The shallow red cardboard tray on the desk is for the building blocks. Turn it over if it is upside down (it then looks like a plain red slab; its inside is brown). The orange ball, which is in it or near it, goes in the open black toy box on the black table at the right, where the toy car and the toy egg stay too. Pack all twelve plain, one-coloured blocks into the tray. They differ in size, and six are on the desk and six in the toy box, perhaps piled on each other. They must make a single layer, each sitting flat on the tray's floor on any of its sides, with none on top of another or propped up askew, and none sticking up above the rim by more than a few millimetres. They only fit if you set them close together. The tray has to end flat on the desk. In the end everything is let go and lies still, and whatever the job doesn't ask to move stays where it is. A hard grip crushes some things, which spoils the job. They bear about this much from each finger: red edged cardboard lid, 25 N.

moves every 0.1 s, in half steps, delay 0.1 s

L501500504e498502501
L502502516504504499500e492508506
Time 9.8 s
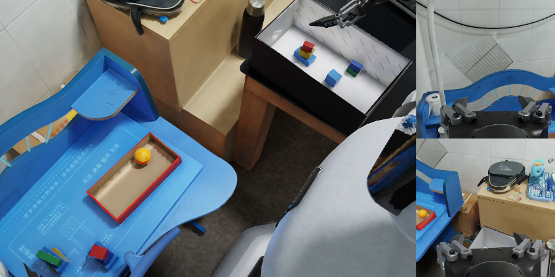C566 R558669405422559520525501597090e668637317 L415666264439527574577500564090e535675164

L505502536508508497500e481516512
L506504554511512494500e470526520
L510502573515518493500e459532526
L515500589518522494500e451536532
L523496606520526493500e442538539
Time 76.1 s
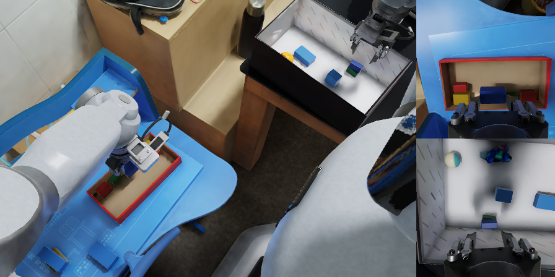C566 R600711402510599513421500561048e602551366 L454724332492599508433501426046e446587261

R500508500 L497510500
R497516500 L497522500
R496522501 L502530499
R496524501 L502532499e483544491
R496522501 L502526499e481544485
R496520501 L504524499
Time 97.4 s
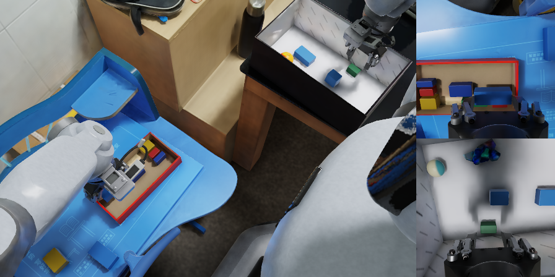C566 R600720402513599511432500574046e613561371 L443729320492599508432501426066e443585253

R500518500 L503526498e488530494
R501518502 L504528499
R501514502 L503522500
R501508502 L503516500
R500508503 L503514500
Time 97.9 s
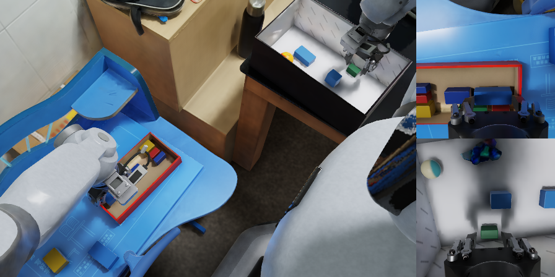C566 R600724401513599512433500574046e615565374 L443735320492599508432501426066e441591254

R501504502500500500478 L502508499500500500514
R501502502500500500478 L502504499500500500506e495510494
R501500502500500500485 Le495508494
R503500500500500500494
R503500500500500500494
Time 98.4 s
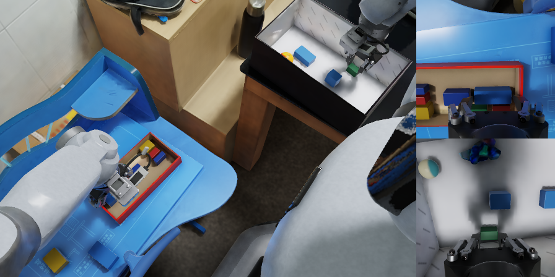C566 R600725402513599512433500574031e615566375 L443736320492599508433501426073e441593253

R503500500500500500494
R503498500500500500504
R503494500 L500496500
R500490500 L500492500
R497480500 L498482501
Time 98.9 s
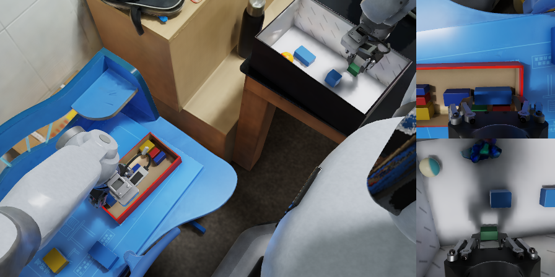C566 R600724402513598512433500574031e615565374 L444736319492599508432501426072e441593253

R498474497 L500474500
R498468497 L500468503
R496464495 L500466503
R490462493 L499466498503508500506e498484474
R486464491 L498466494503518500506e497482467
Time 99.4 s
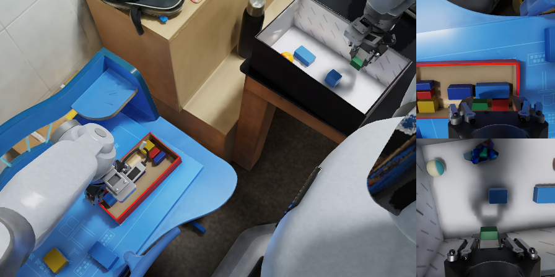C566 R600717402513599512433500574031e613559370 L443730320492599508432501426072e441589252

R473464485 L499466488503528498500
R462462484 L497464487504536499500
R455462481500496500500 L495466474504536499500
R451462479 L499468466503536498500
R450464478500494500500 L495468461504536499500
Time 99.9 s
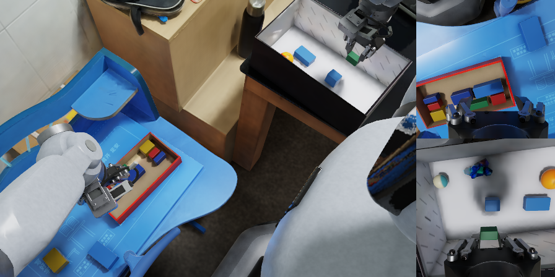C566 R592707398513598512433500574031e611552363 L443721315496599513413503451078e441583240

R449464479500492500500 L495466461504536499500e514456459
R450462478498492501500 L498466458503536498500e520450467
R449462479500490503500 L493466458503536500500
R449462479501490502500 L493468458504536499500
R450464478500492500500 L497468460504536499500e525454473
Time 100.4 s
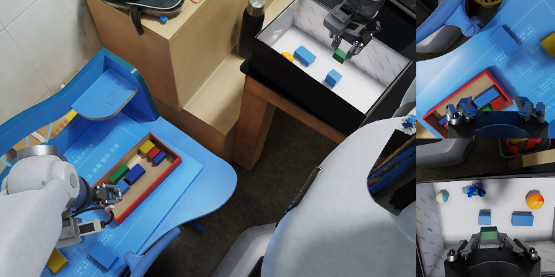C566 R580697393512599512428500569031e609546357 L441713305503598517401506484078e444575228

R450464478500492500500 L495468461504536499500e531444489
R451462479500492500500 L492466456503536500500
R454464480500492500500 L491470459504534499500
R458468484500492500500 L494472466504536499500
R470478487500492500500 L496480478504530499500e516478495
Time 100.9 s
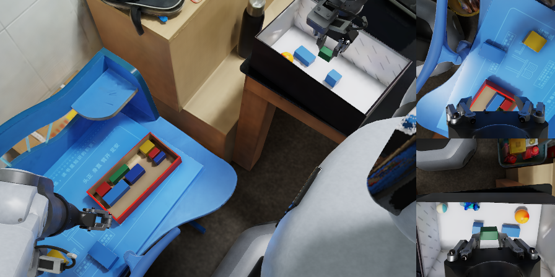C566 R569688388512599513424501565031e607543352 L441705295511598519402507519078e449566221

R481486492501494502500 L495486486503522500500e514482505
R491494492 L493494490500512500500
R496498495 L496496498
L496498501
hold
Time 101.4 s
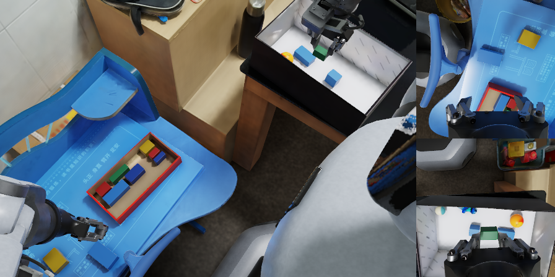C566 R565686387511598514422500562031e607542350 L440703293514597519406508533078e450564221

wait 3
L497508500501502502500e498502504
L491528494504508502500e493510513
L486554488506514501500e484520525
L485574477506518498500e478530534
L490584467508522497500e476536538
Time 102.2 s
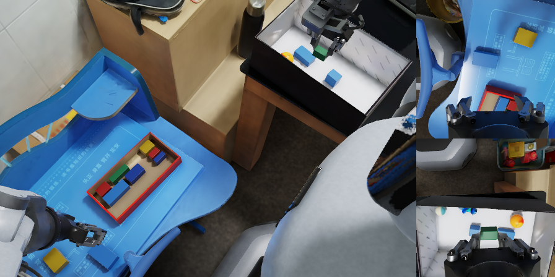C566 R565686387511599513422500562031e607541350 L438709292515596522409505541078e449566224

L497584457506524495500e476538538
L506574452505522494500e480538536
L507556460504518495500e485530529
L507536472502510496500e491520517
L501516489e495510506
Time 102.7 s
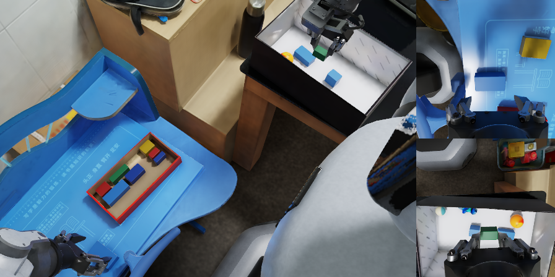C566 R565686387511599513422500562031e607541350 L439726283525594524419506558078e444574232

L499504496
hold
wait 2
R497498502499498498500e497500502
R490498510500492497500e483500508
R478498527505482494500e467498516
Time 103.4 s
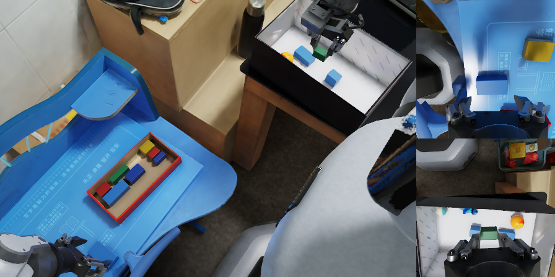C566 R565686387511599513421501561031e605542351 L439727282525594524419506559078e443575233

R465498537506474488500e448500524
R450498540505466486500e434504533
R431502545506460485500e422508537
R413510541506454485500e410516544
R393520529503448485500e401526548
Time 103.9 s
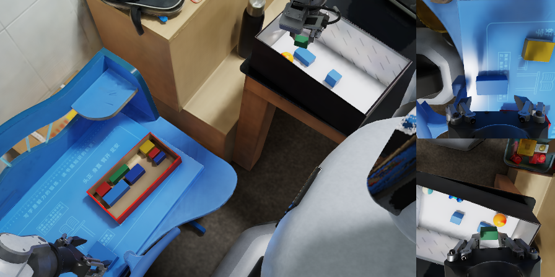C566 R552686396517596522407509535031e590543357 L439727282525594524419506559078e443575233

R377530514501446484500e395538550
R358542495499442486500e389552552
R345554475497440490500e388564551
R338564450494442492500e390578547
R339572427491446494500e393590544
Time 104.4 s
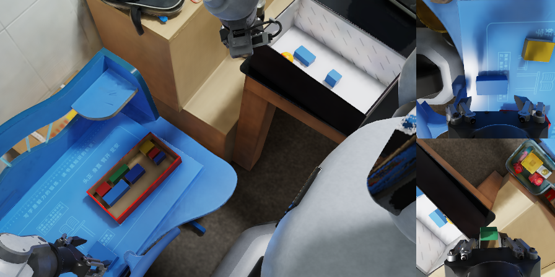C566 R519695394515594531404521484031e564555369 L439727282525594524419506559078e443575233

R340576409486448498500e401600538
R347574393484452502500e411608532
R360570383484460505500e419614526
R372564376482466506500e429616519
R388556379483472508500e441614512
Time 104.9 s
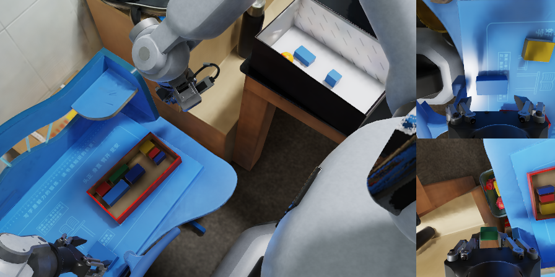C566 R481713368503597524420517442031e541580378 L439727282525594524419506559078e443575233

R403548390483478508500e452608506
R420540402483484508500e464598502
R435530419485490507500e474586499
R450522435488492504500e480570497
R463516455491496504500e486552495
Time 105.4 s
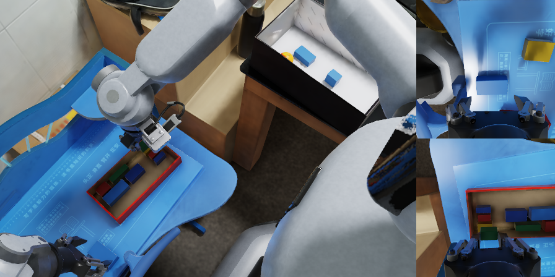C566 R460723343494599511431504427031e530604379 L439727282525594524419506559078e443575233

R479510476e493530498
R494506492e497514500
hold
hold
hold
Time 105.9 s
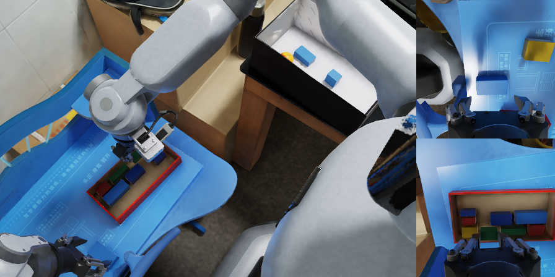C566 R456724338492599508432501426031e528611378 L439727282525594524419506559078e443575233

R500502503
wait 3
R492502509
R483506513
R483514511
R488524507
R495520504
R500520500
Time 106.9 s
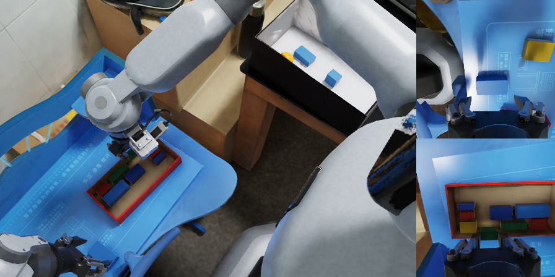C566 R453727341492599508432500427031e527613378 L439727282525594524419506559078e443575233

R500526497
R503524498e501524502
R502524499e501524502
R500526497
R500518497
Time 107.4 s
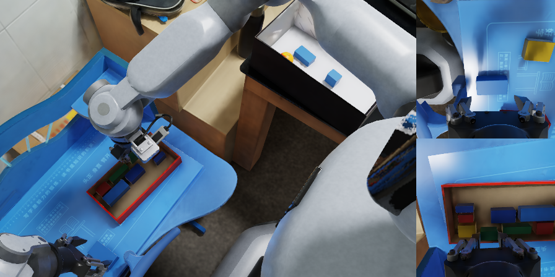C566 R453733341492599508432501427031e527617377 L439727282525594524419506559078e443575233

R503512498
R500510497
R502510499500498500514
R500504500500498500507
hold
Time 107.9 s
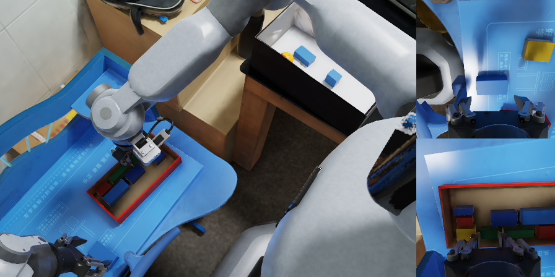C566 R453736341492599508432500426037e526619377 L439727282525594524419506559078e443575233

hold
hold
hold
R499490498
R499480498
R501454502
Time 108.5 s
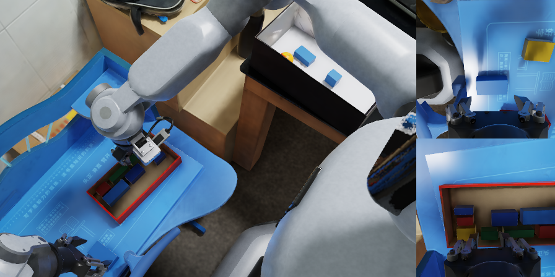C566 R453735341492599508432501426038e527618377 L439727282525594524419506559078e443575233

R504434505
R525428519501508502500
R549432531501518502500
R566440537500528500531
R569444538500534500531
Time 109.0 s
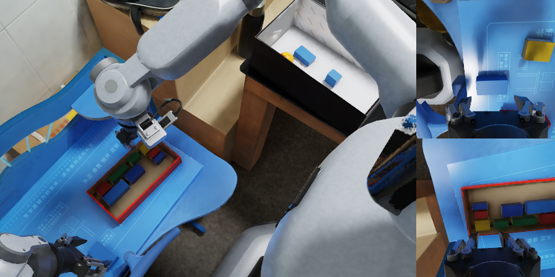C566 R460720347493599509425501434043e535609383 L439727282525594524419506559078e443575233

R570446539501536502521
R570446539501536502506e565440523
R572446538500534500500e565432516
R572444545504534499500
R575446546503536500500
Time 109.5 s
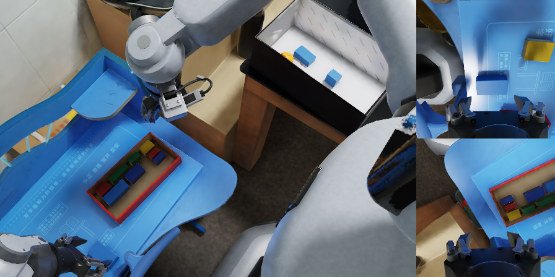C566 R478706358497599512407501463068e553597390 L439727282525594524419506559078e443575233

R573448540501536502500
R573448543503536500500e577448502
R572448541502536499500e574440494
R572446548503536500500
R575448546503536500500
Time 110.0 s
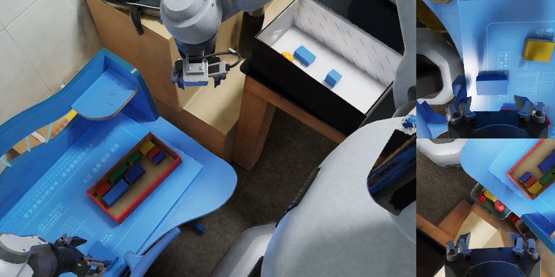C566 R497693370501599514400502496069e573587392 L439727282525594524419506559078e443575233

R574448541503536500500e583462487
R572446541501538502500e583456480
R571446547503538500500
R572448545502538499500
R564454537501536502500
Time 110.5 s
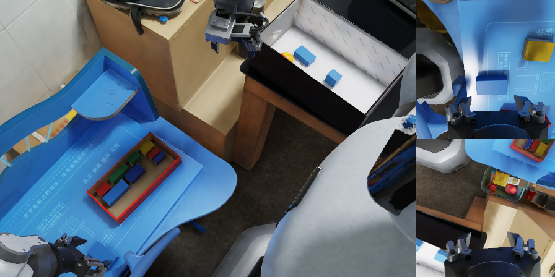C566 R514681381506599515404502527069e593580389 L439727282525594524419506559078e443575233

R556458533502536503500e561474474
R539470521503530500500e534460472
R525480519504526499500
R512492509500514500500
R504498502e502490493
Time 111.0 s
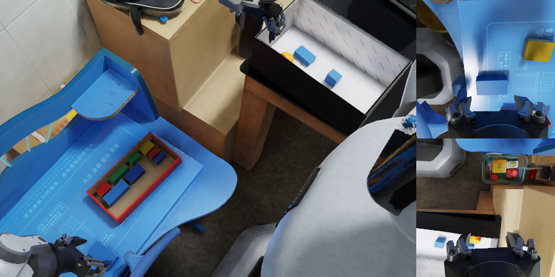C566 R527672388510599514417500555069e606576385 L439727282525594524419506559078e443575233

Re498490494
hold
hold
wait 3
R504504505e500498500
R512522519500502500500e503498498
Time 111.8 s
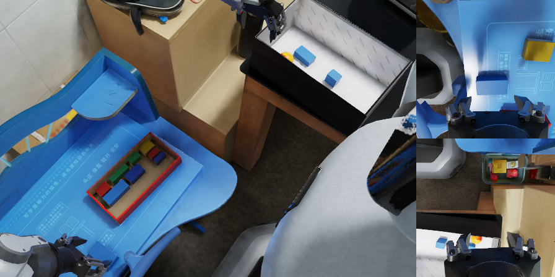C566 R527672389510599513417501556069e607575384 L439727282525594524419506559078e443575233

R525548536502506499500e506500498
R543570550500510497500e510502497
R561586557498514497500e515504496
R577598562499516498500e519504495
R591602559499516498500e521504494
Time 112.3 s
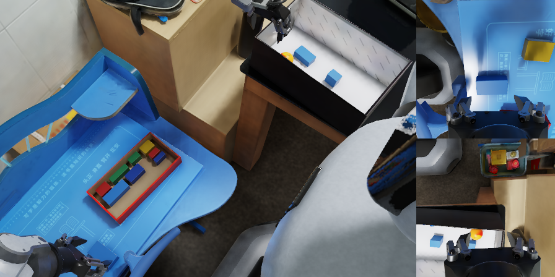C566 R536687400510599513421500561069e609575383 L439727282525594524419506559078e443575233

R602602551499518498500e519504495
R605596545500518497500e516504495
R604584534500516497500e516504495
R592568525500514500500e515502496
R573550517500512500500e512502496
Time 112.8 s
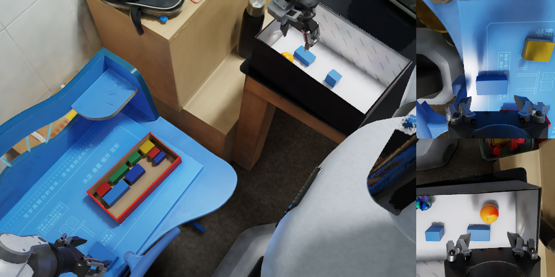C566 R560711412512599512430500572069e613576382 L439727282525594524419506559078e443575233

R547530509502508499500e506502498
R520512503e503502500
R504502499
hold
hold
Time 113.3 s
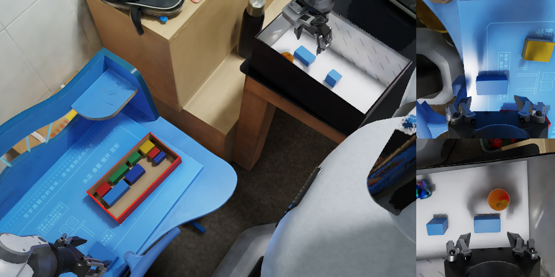C566 R568716414513598512434500575069e615576382 L439727282525594524419506559078e443576233

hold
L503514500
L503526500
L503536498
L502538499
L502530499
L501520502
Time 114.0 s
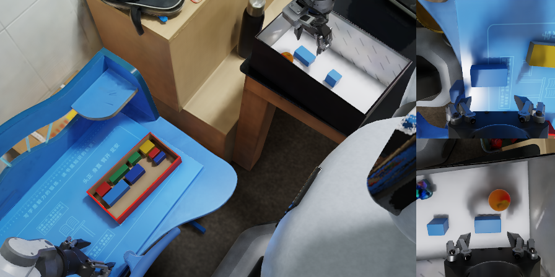C566 R568716414513598512434500575069e615576382 L440734282525594525419506558078e441580234

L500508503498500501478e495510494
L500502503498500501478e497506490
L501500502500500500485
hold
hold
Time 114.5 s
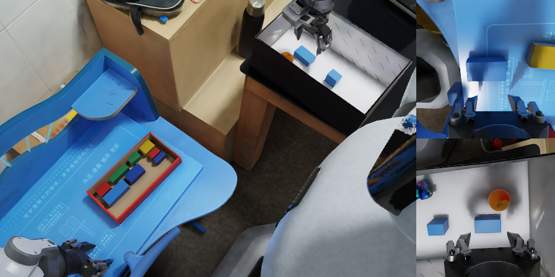C566 R568716414513598512434500575069e615576382 L440736282524594524419506558057e440582234

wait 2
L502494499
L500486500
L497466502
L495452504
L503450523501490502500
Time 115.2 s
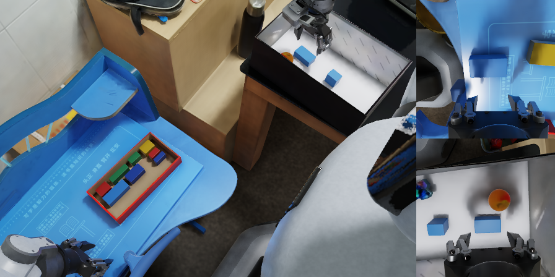C566 R568716414513598512434500575069e615576382 L440732282525594523419507559057e442579233

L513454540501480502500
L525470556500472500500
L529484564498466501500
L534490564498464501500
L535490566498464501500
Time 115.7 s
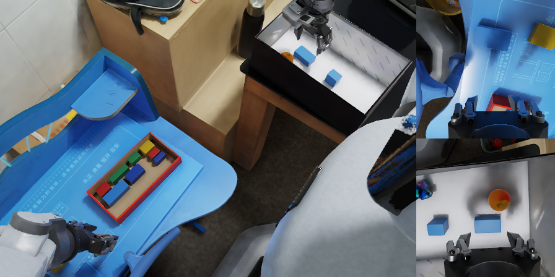C566 R568716414513598512434500575069e615576382 L444724294517595528407506537057e444573233

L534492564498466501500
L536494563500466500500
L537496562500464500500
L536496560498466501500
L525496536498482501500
